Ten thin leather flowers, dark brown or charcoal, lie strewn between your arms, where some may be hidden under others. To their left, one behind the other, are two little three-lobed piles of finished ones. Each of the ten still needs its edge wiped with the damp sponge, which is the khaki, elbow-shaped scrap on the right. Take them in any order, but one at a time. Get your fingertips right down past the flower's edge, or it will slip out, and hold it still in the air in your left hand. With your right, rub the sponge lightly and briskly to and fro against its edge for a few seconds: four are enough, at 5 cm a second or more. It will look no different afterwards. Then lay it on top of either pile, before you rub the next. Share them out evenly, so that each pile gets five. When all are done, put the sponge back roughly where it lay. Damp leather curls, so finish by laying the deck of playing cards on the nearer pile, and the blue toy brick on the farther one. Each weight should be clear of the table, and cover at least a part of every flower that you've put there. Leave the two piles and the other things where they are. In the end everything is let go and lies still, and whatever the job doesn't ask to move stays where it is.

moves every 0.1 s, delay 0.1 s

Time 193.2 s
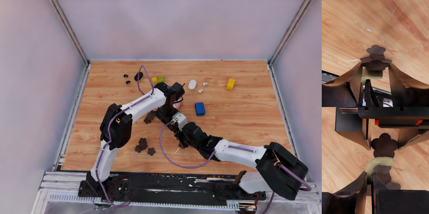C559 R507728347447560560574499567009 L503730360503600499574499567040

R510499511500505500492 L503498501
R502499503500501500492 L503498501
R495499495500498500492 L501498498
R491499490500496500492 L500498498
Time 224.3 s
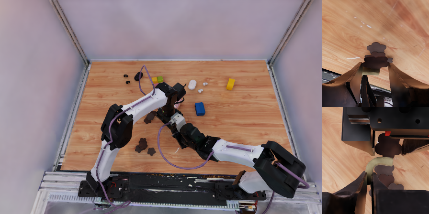C559 R506729347448561560575498567009 L505729359503600498575499567040

R505496510501503502492 L498500499
R504496508 L498501499
R503496507 L498500499
R502497507 L498500499
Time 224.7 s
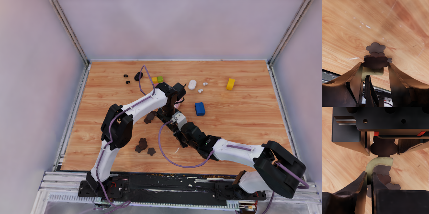C559 R507729348449561561576499565009 L505729359503600499575498567040

R502497506 L498500499
R502496506 L498500499
R501497505 L498500499
R500497504 L499500498
R499497503 L499500499
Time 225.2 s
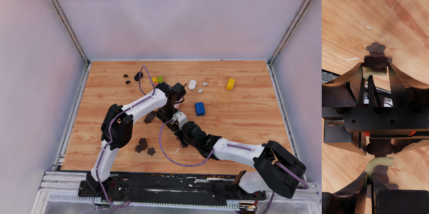C559 R508729349449561561577499564009 L505729359503600499575499567040

R498497502 L499500498
R498497502 L499500498
R498497502
R498497501
R498497501
R498498501
R499498501
R499498501
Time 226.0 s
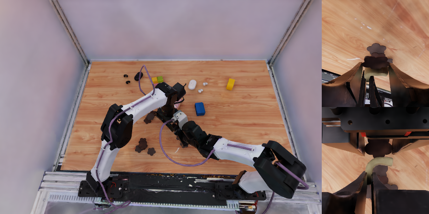C559 R508728349449560561577499564008 L504729359502600499574499567040

R499498501
R499498501
R499498501
R499498501
R499498501
R499498501
R499498501
R499498501
R510497501501501500492 L490501504500501499490
R521495501501502500492 L480501509500502499490
R534494501500503500492 L469501518500504499490
R546499496498503498492 L466495531503505496490
R547510488493501495492 L466490540506504496490
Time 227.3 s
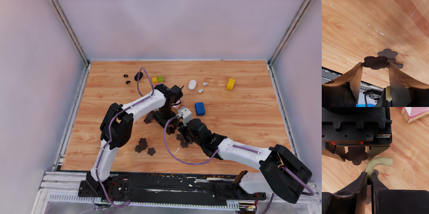C559 R512722354449552569580499560008 L499733357500600491576505565040

R548522481489500492492 L463491544508504496490
R548528476487498491492 L463493544508505497490
R548532473485498490492 L465494542508506497490
R550533472484497490492 L463497544508506498490
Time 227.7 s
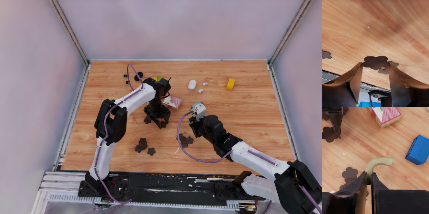C559 R527715358453545576584497554009 L487733367503599490578504563040

R545533471483497491492 L464499544508505498490
R541535470482496492492 L468501543508505498490
R530538468481495492492 L475502538507504499490
R523539467480494493492 L481510532506505500490
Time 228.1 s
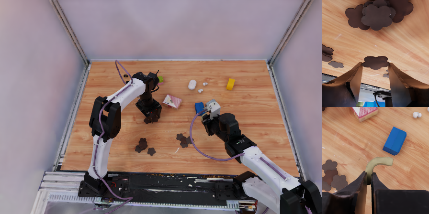C559 R540713359457544579586493551009 L478732374506599492579500561040

R518539467480495494492 L486516526505504501490
R517537468480495496492 L488518524505504501490
R515534469481496497492 L489517525506502500490
R512534470481496497492 L490515526507502500490
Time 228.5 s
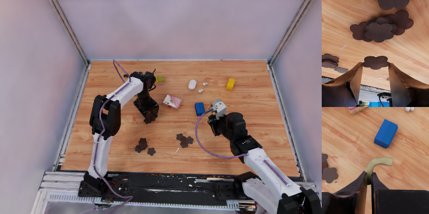C559 R545713359458547578586492551009 L476735375506599489582502558040

R508534469482496498492 L491515526508501500490
R504533470482496498492 L492516524508501500490
R501532471482496499492 L492518522507500501490
R499533471482496499492 L492517521506499501490
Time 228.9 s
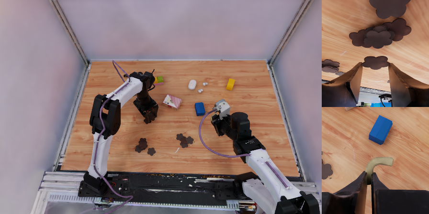C559 R549713358459547578586491551009 L475737377507599491583500556040

R498534471482496499492 L492516521506499501490
R499533472482497499492 L492515521506499501490
R499533472482497499492 L492514520506499501490
R500532473482497499492 L492513519506499501490
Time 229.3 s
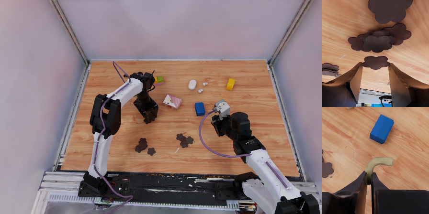C559 R548714357458549576585492552009 L475738377507599491583499556040

R501529476484498499492 L492512519506499502490
R501523480487499499492 L492511519506499502490
R502518485490500499492 L492510520506499502490
R502513489493500499492 L492510520506499502490
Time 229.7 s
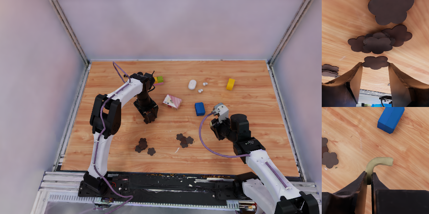C559 R548719353456555571584497555009 L475739377507599491583499556040

R502508493495500499492 L493509518506499502490
R501504497 L495505515505499501490
L498500511504500501490
L500498506
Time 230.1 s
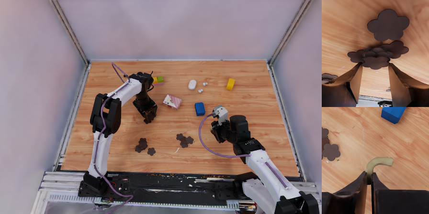C559 R548722350456560567583499555009 L473742381506600494582498557040

R500497502 L501497503
R500496503 L501497502
R500496503 L501497501
R500496503 L501498499
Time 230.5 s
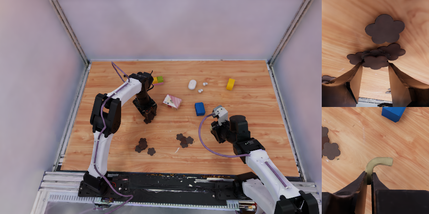C559 R548723350456560567584499555009 L473741382506600496582498557040

R500496503 L501499498
R500497502 L500500497
R500496502 L500500498
R500497502 L500500498
R500497502 L500500498
R500497502 L500500498
R499497502 L500500498
R499497502 L500500498
R499497502
R500497502
R500497502
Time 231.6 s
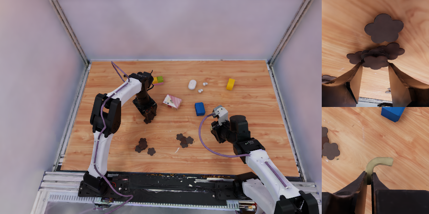C559 R548723350457560567584499555009 L473741382506600496582498557040

R500497502
R499497502
R499497502
R500498501
hold
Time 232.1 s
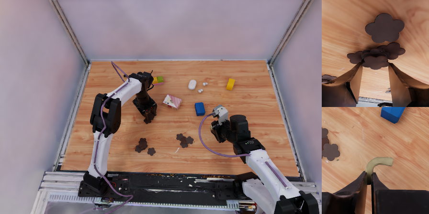C559 R548722351457560567584499555009 L473741382506600496582498557040

hold
hold
L500500500500500500514
L500500500500500500514
L500500500500500500512
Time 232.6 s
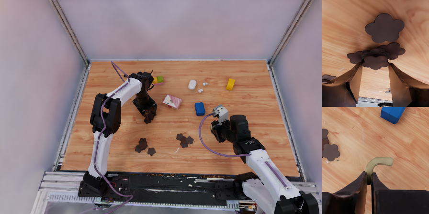C559 R548722351457560567584499555009 L473741382506600496582498557046

hold
hold
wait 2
R510500500 L501488499
R519499500501501500492 L502476498
